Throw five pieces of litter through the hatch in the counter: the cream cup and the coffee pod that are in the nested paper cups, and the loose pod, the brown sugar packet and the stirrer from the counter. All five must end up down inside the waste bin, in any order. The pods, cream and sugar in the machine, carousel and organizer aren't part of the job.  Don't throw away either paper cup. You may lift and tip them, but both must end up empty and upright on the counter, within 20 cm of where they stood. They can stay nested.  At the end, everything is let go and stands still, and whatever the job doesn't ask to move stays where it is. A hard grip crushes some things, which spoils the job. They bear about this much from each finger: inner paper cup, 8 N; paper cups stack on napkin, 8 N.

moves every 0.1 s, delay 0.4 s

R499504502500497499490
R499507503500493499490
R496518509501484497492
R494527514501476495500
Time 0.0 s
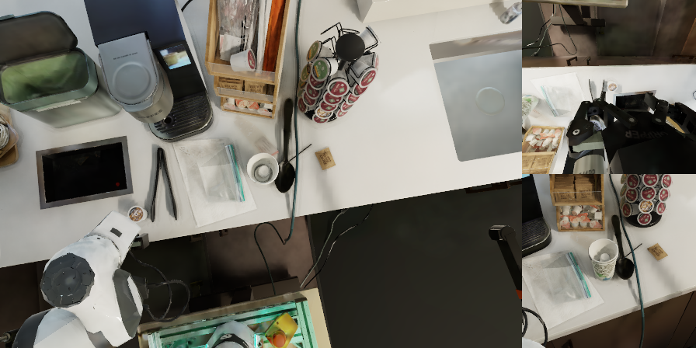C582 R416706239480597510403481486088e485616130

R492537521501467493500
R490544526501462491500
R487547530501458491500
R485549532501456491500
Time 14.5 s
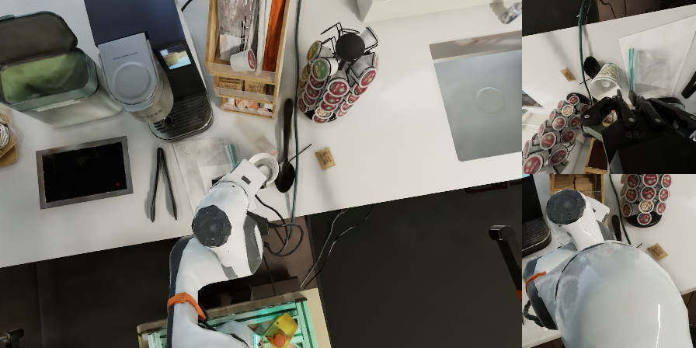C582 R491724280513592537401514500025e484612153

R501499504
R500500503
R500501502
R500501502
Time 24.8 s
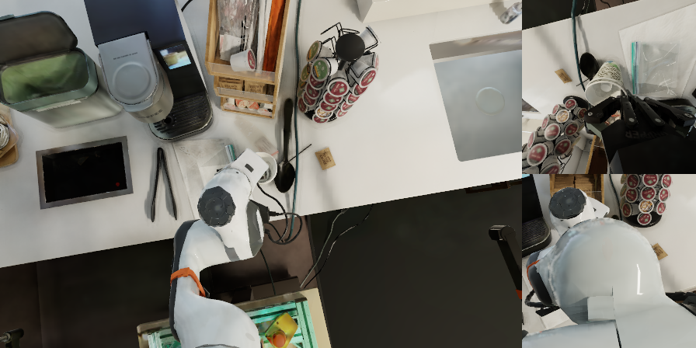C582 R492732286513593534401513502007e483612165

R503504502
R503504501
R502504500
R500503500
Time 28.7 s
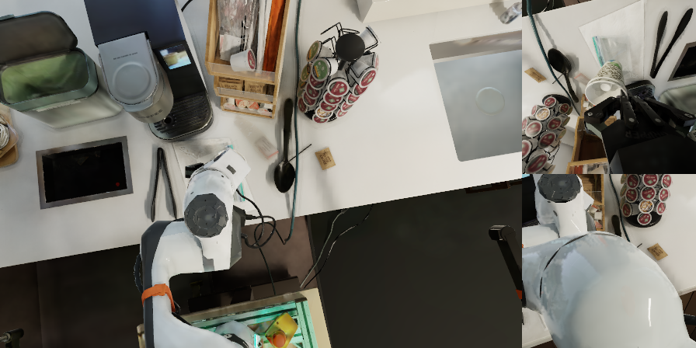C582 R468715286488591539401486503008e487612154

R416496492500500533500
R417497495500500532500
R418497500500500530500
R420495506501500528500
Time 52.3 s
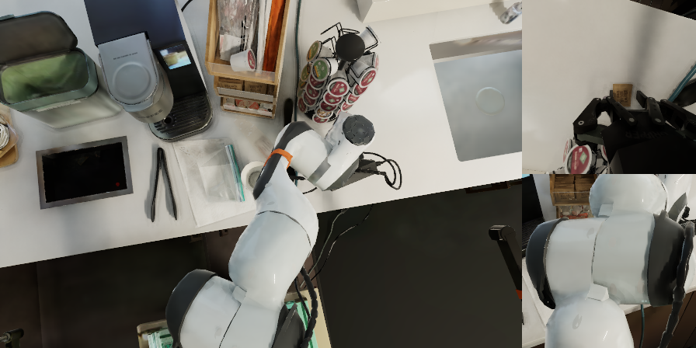C582 R551757296499600501406500466058e491634210

R504510506
R504511506
R504511506
R505511506
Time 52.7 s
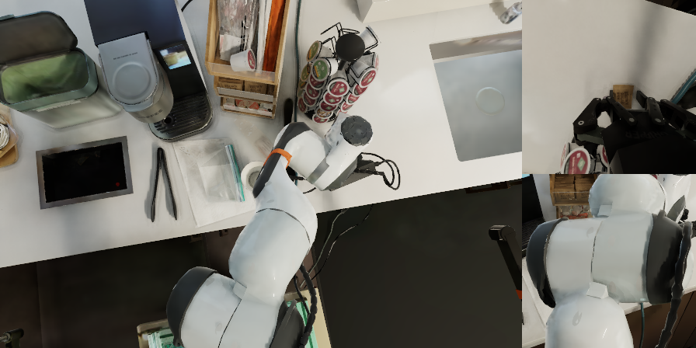C582 R551759296499600501406500466058e491635211

R505512506
R504512506
R504513506
R504513505
R504514505
R500500500
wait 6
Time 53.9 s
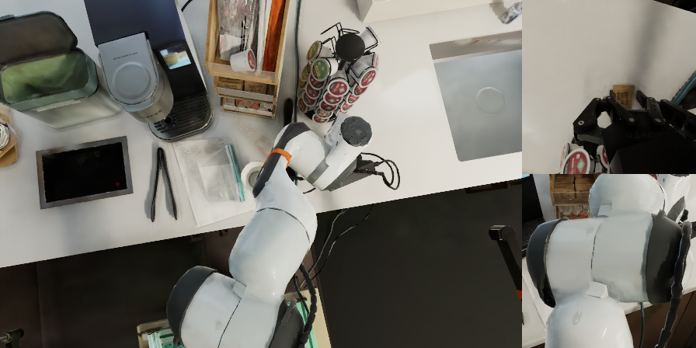C582 R551760296499600502406500466058e491635211

hold
hold
R500500504
R500501506
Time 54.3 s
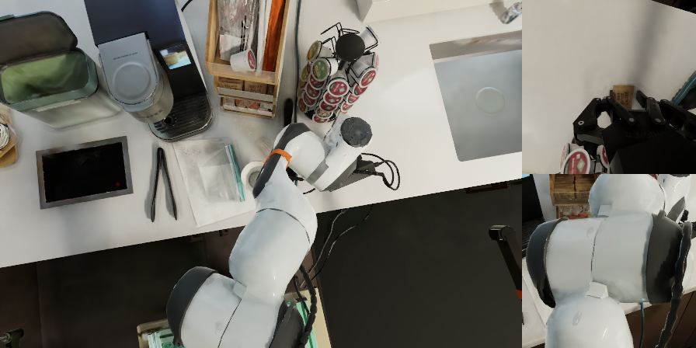C582 R551760296500600502406500466058e491635211

R501502507
R501504507
R502505506
R502506506499500500460
R503507506499500500460
R503507505499500500460
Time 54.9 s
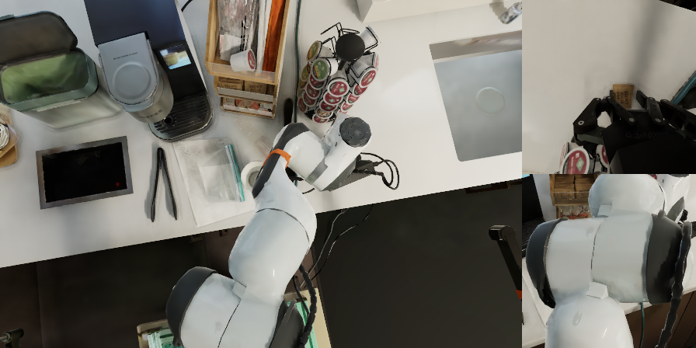C582 R550760297500600502406500466058e491635211

R504509504499501500460
R504509503499501500460
R504509503499501500460
R504509503499501500460
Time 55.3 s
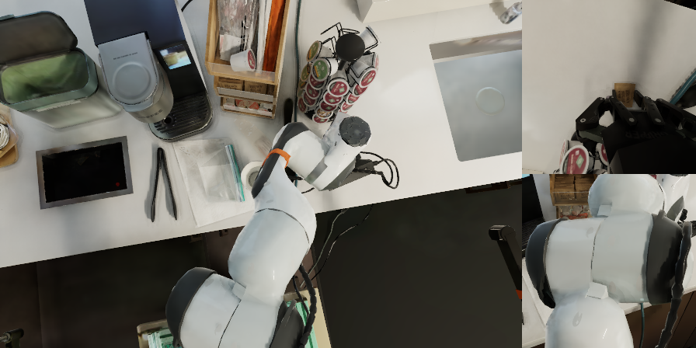C582 R550759297500600503406501465044e491635211

R504509503
R504509503
R504509503
R504509503
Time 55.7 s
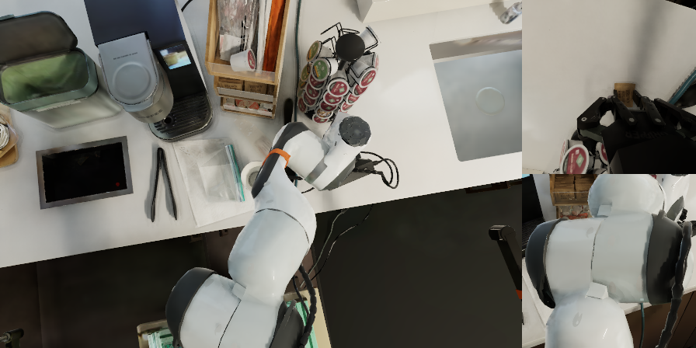C582 R550759297499600503406501466041e491635211

R504509503
R504510503
R504510503
R504510503
R500500500500500500490
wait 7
R500495500
R500491499
R500481498
R499472497
R499462495
R498455491
R498463489
R497474489
R497485489497501500490
R498492489497501499490
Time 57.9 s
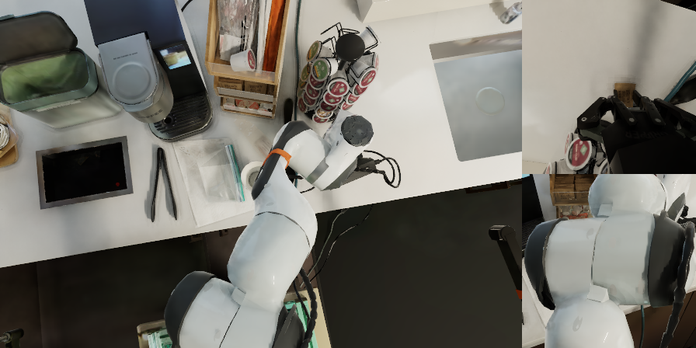C582 R550754298499600505406501466040e490633209

R498495491497501499490
R498496495
R499496497
R500497499
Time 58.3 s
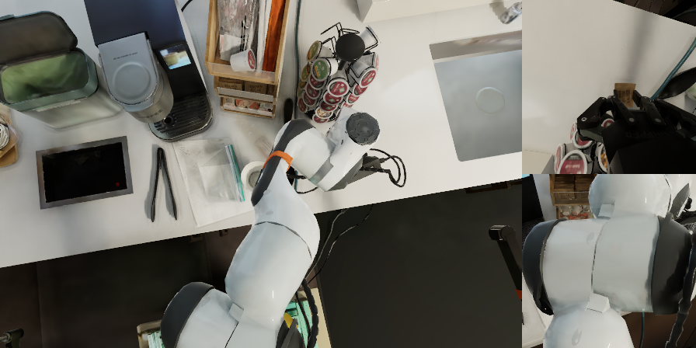C582 R550748298499600505406501465040e490630206

hold
hold
hold
hold
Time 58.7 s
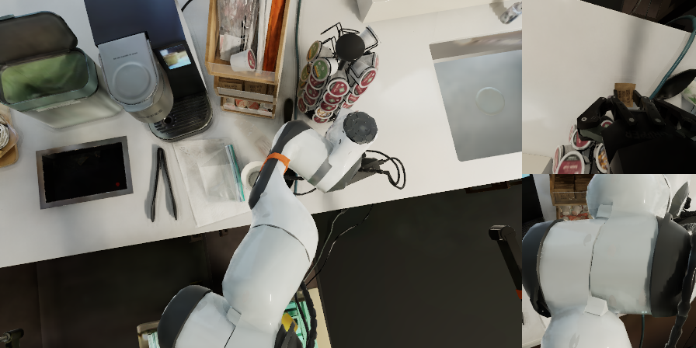C582 R549747296500600503406501465040e489629205

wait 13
R497494500501500500490
R494486499
R484468497502501501490
R476451493503502501490
R462441489504503502490
R452439485504504502490
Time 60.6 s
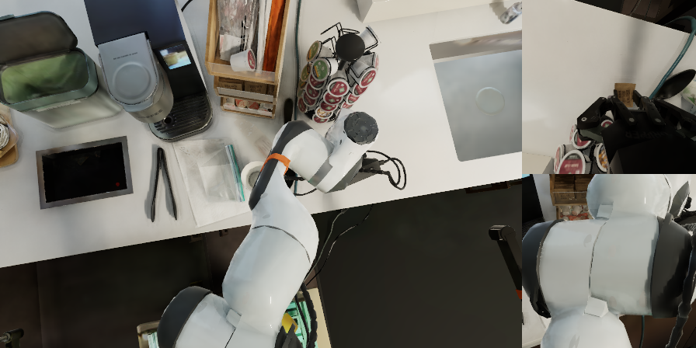C582 R549746296500600503406501465041e489629204

R439446482504505502490
R430455481504505502490
R422467480504506503490
R417476479503506503490
